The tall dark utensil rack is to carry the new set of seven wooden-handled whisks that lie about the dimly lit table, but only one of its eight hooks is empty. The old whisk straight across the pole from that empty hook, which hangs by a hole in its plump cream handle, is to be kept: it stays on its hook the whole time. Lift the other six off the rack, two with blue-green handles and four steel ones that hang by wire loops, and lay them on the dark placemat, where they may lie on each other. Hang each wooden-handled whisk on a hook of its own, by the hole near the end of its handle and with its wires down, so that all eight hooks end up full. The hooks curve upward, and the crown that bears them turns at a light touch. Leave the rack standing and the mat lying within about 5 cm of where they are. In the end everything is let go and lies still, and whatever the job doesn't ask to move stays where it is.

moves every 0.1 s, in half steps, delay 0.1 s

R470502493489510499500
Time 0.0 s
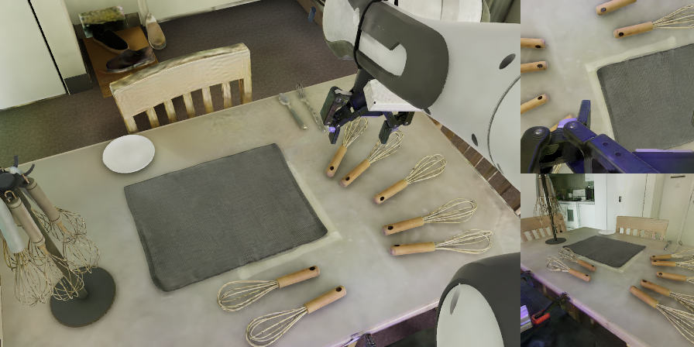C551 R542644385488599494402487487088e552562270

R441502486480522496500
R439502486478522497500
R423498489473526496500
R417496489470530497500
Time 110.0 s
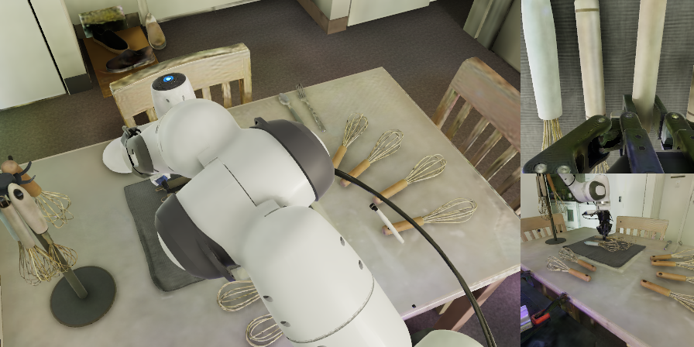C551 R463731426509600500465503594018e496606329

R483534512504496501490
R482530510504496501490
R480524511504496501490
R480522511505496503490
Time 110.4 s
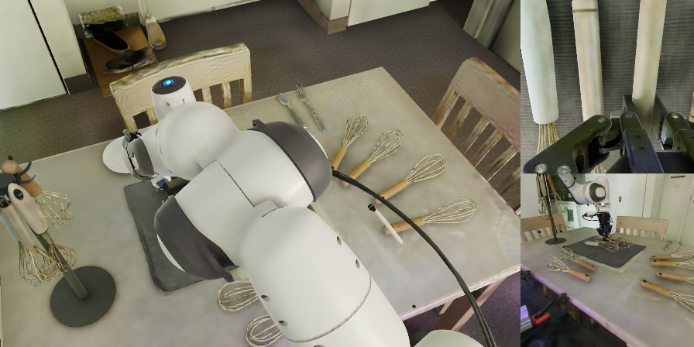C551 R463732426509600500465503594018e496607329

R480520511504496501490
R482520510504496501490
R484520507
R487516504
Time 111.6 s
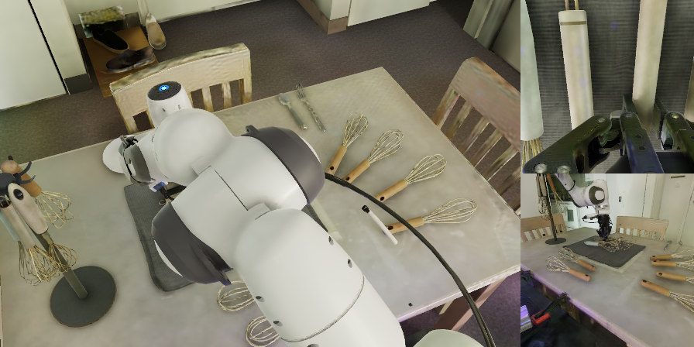C551 R461735428509600503464501593026e494610329

hold
R503498497
R505498496
R505498496
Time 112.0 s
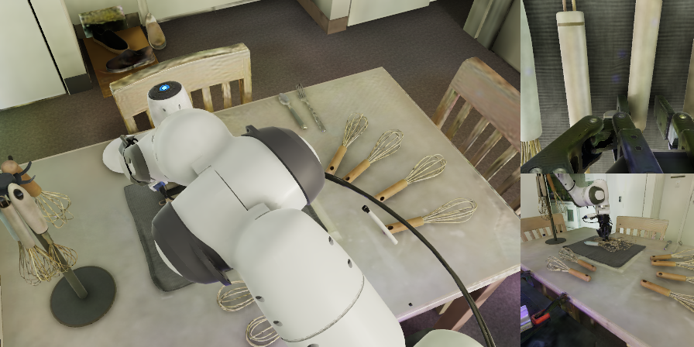C551 R461735428508600503464500593028e494610329

R505500496
R503500495
R503498495
R501496496
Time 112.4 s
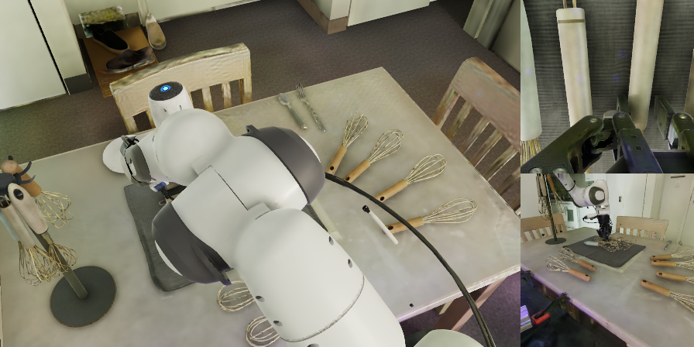C551 R461735428508600503463500593028e494610329

R501446497
R503396497
R527360500498496501500
R553344493496492499500
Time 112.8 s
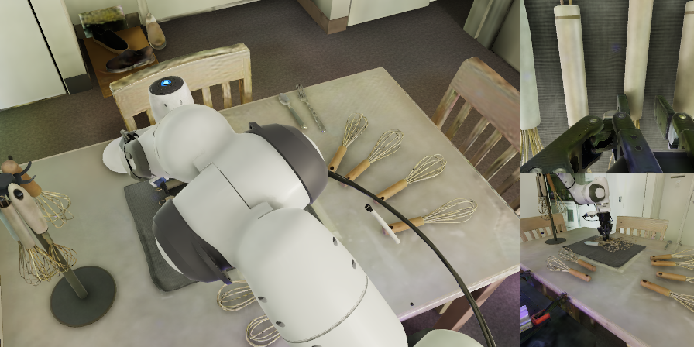C551 R461727430506600505463497593028e496605328

R581378490494490496512
R599418489494490496512
R606456489492490494509
R586480487494492494500
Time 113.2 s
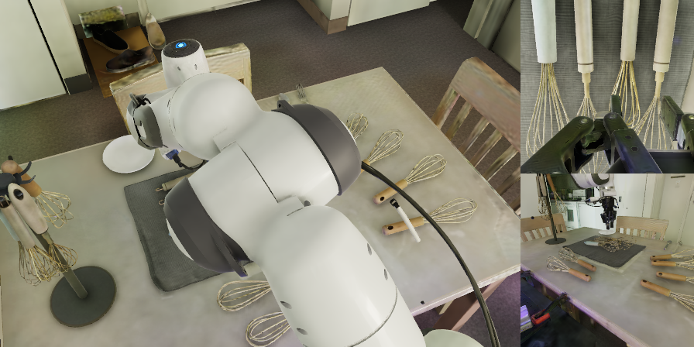C551 R472710432505600505459497591040e502595325

R584492492494492494500
R585498495496490495500
R594500503499490496500
R580498506499492496500
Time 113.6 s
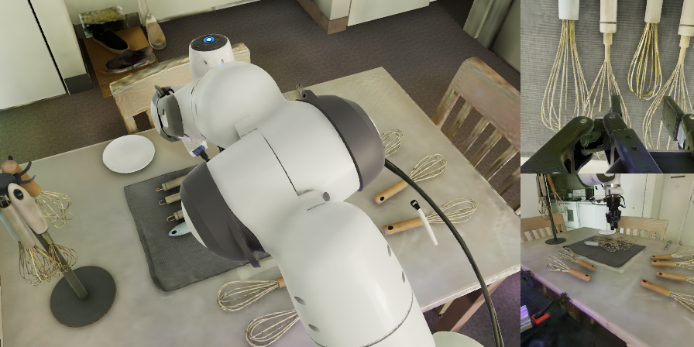C551 R485710431505600503456500590040e507591325

R582498507499492496500
R581496509501490497500
R588498511501488497500
R575498509501490497500
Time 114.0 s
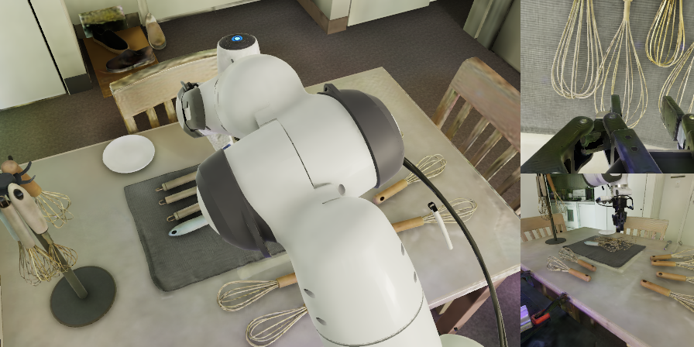C551 R497711433505600503452500588040e511590327

R579498510499492498500
R579498510499490498500
R587500514499490498500
R571498511502492499500
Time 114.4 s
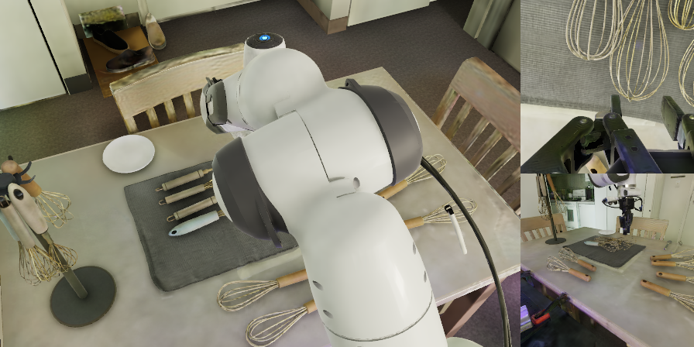C551 R510712434505600502449501586040e516589328

R573500512500492500500
R575500511500490500500
R582500513500490500500
R567500512501492502500
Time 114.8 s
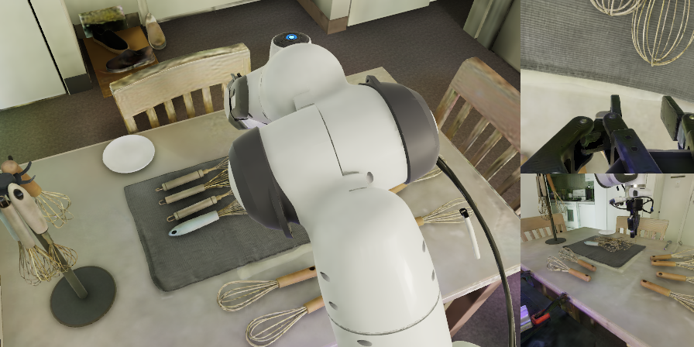C551 R523712436505600502445501584040e520589330

R568500514501492502500
R570500515501492502500
R577502517501490502500
R562502516501492502500
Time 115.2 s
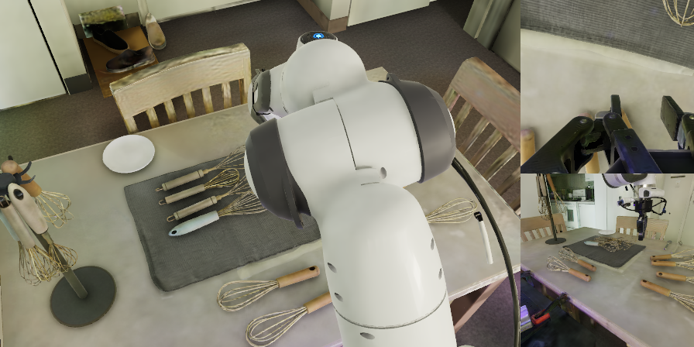C551 R537712437505600502442501581040e525589332

R564504517499492503500
R568506520499492503500
R573508523499492503500
R562506524501492502500
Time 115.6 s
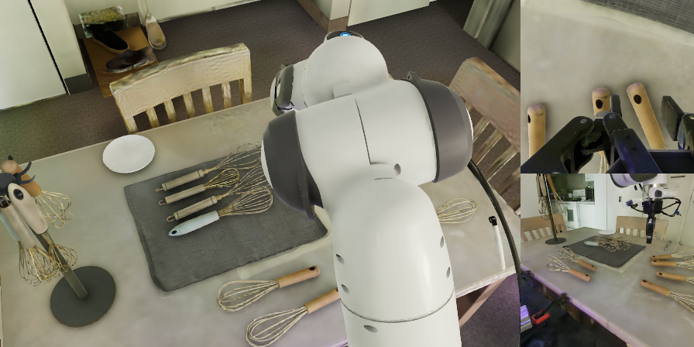C551 R547713438504600502439501579040e529589333

R557508528501494502500
R547508529501494502500
R539510529500494500500
R535512529
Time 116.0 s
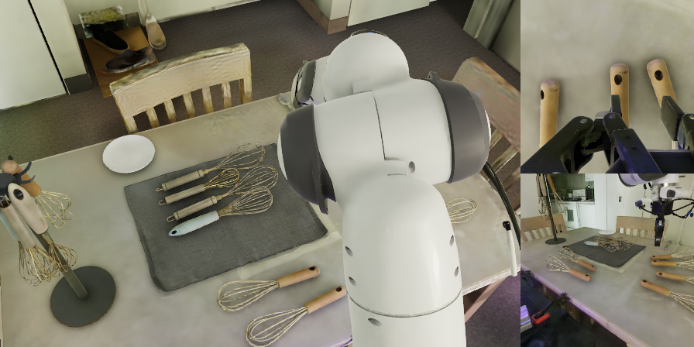C551 R556712438503600502437500578040e533589335

R528512529
R521512527498496501500
R519512525
R517510526
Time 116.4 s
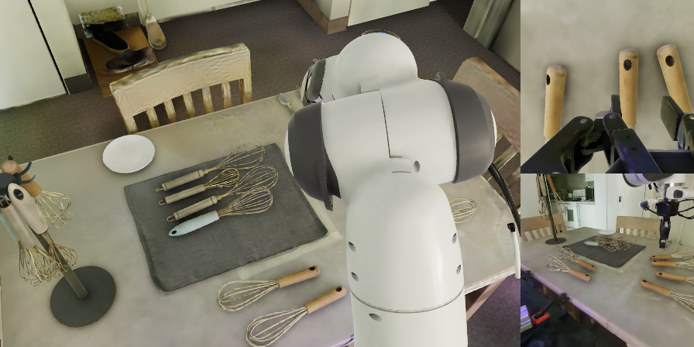C551 R561713439503600503436500577040e535590336

R516510524
R516510522498496501500
R511510522
R506510519
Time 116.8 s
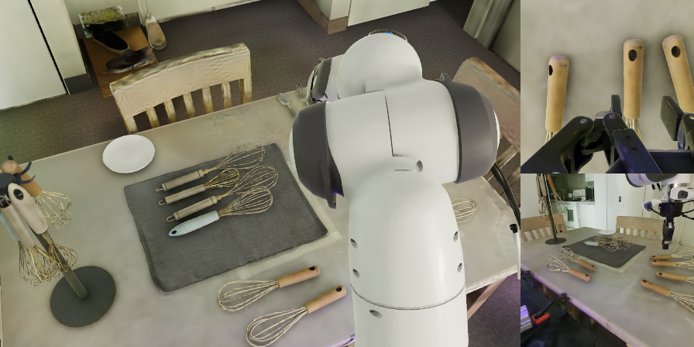C551 R564713440503600503435500576040e536590336

R500508519
R497508518
R495508518
R497508518
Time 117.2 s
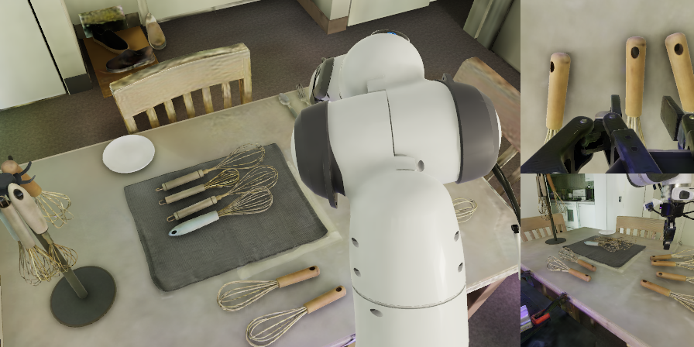C551 R564713440503600503434499576040e536591337

R499506515
R499504511
R500502506
hold
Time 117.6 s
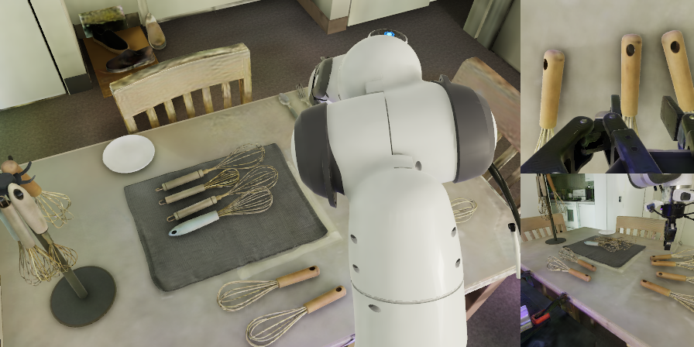C551 R564715442503600502434500575040e536593338

hold
hold
R499496498
R499498496
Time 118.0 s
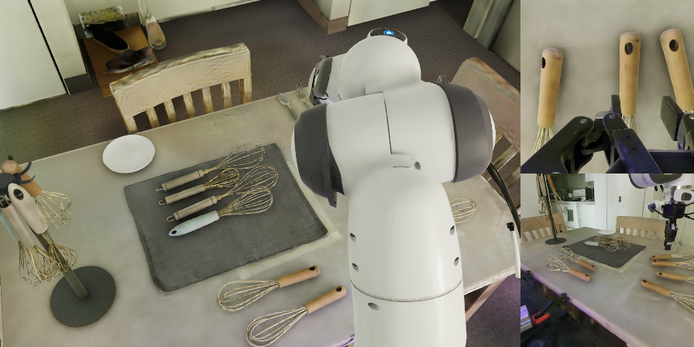C551 R564715443503600502434500575040e536594339

R499498496
R499498496
R499498496
R499498496
R499498496
R505526503503500497500
R511556507506496494500
R513562508506496492500
R514576512508496491500
R515574514508496493500
R514566517508496493500
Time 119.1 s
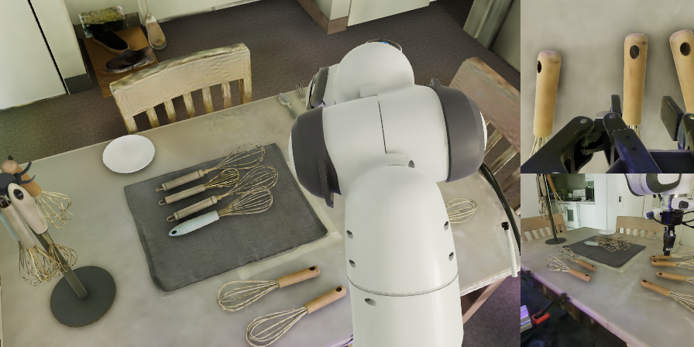C551 R564723443505600503433502575040e536597341

R514556517507496496500
R512542517508496498500
R508534518508496498500
R507528521506496498500
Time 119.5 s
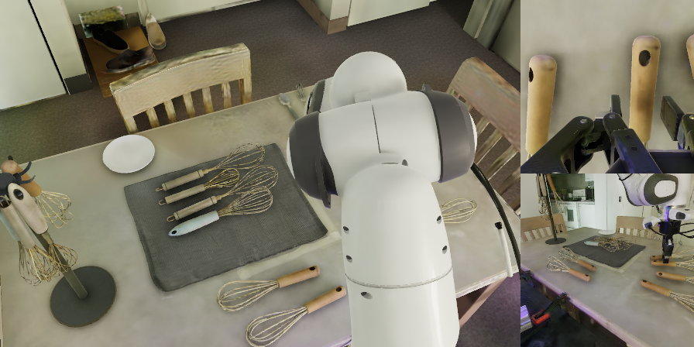C551 R565730442507600503434502575040e536600344

R507526521506496498500
R507526521506496498500
R507528521506496500500
R509530520506496500500
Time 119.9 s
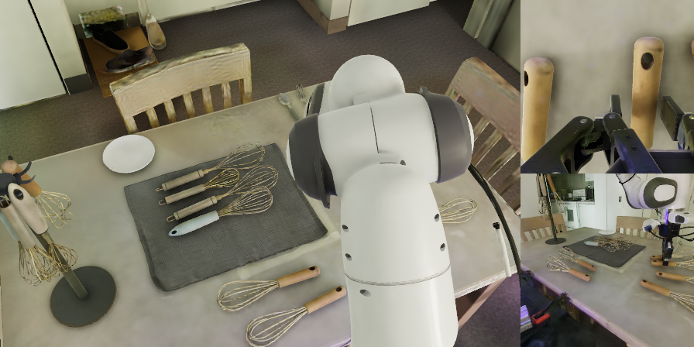C551 R565733442507600503434502575040e536602345

R509526520508496498500
R509520520508494498500
R507514521508494498500
R504510520506494498500
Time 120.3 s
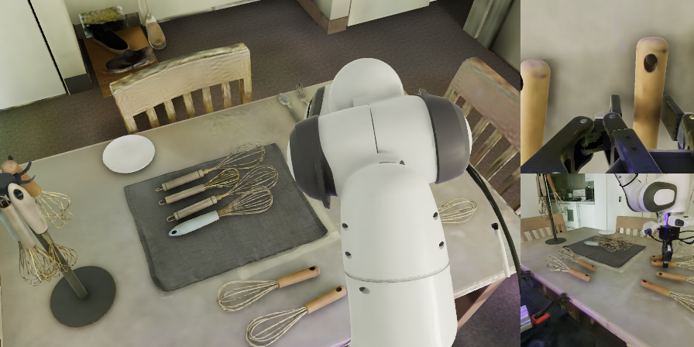C551 R566735443507600503434502575040e536604345

R504508520506494498500
R506508517506494498500
R505508515506496498500
R505506509
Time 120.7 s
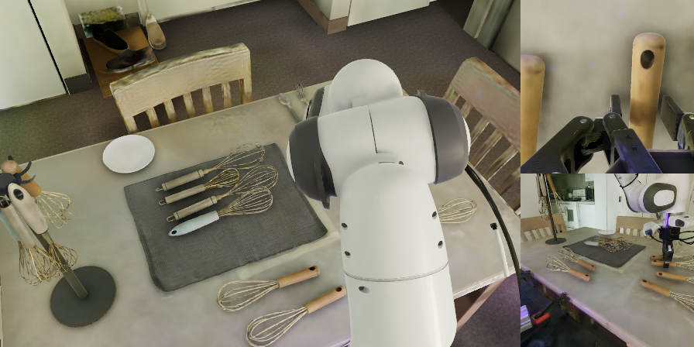C551 R566735444507600505433501574040e536604346

R504504505
hold
hold
hold
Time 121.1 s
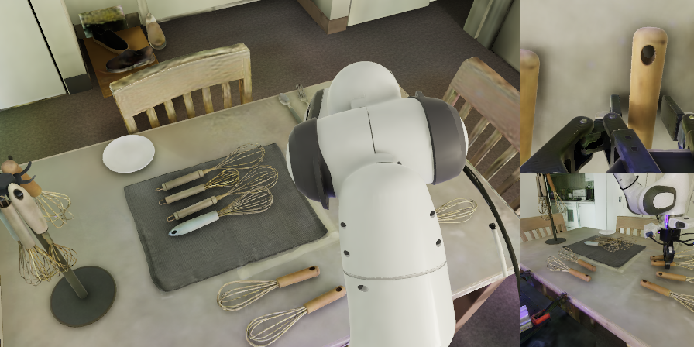C551 R567736445508599507432500573040e536605346

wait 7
R499498498498500501460
R499498498498500501460
R499498498498500501463
R499498498498500501472
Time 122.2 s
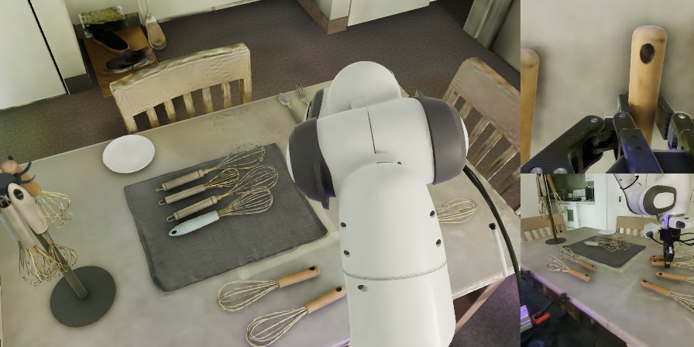C551 R567736445508599507432500573024e536605346

R499498498498500501476
R499498498498500501476
R499498498498500501476
hold
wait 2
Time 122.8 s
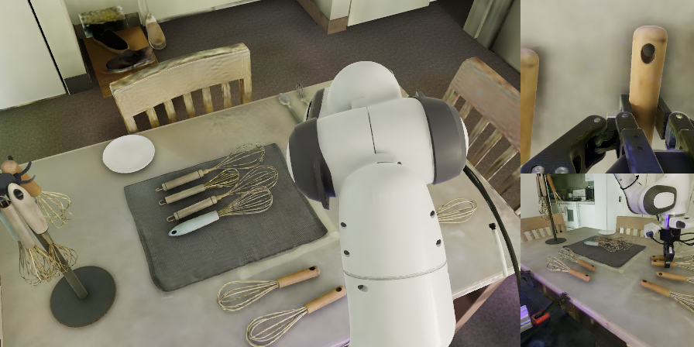C551 R567736445507600506432501573024e536605346

hold
hold
hold
hold
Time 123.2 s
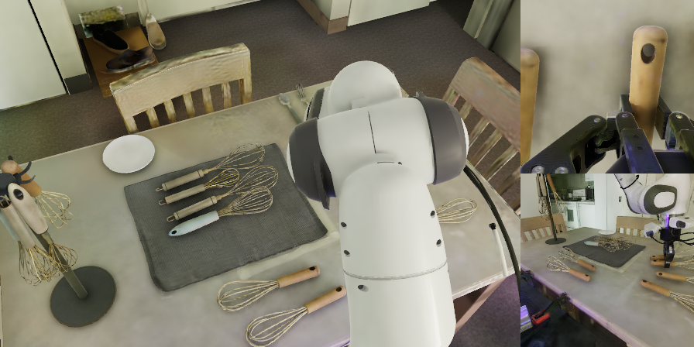C551 R566736445507600506432501573024e536604346

hold
R497452497
R494404494
R480362483496504506490
R464338468489508510490
R440340446483512514490
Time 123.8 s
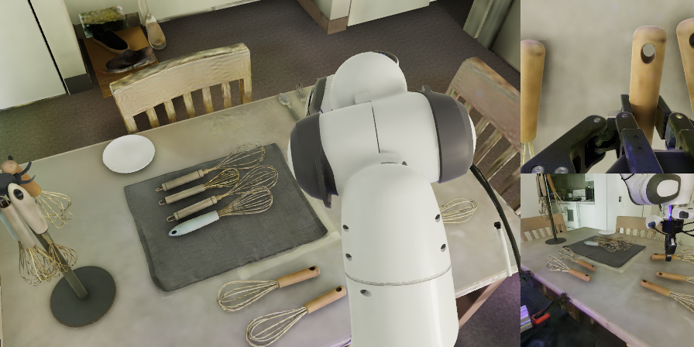C551 R564722446504600504432500574024e536598342

R427352431480516515490
R413374419480516515490
R406392413479518513490
R401404408479518513490
